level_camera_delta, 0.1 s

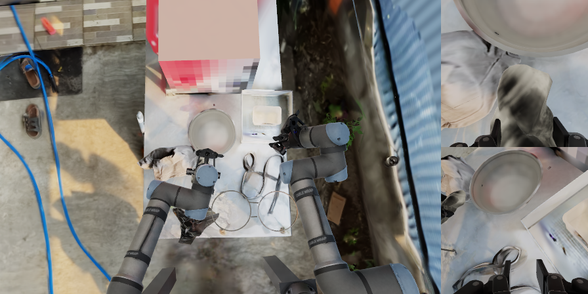R 220 1257 233, -55 83 6, 52 28 81, 32. L -77 1380 118, -11 99 11, 98 12 -13, 58. Camera 1468, 0 99 17, 100 0 0

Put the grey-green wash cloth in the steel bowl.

R500500500500500500500 L516454567501500500460
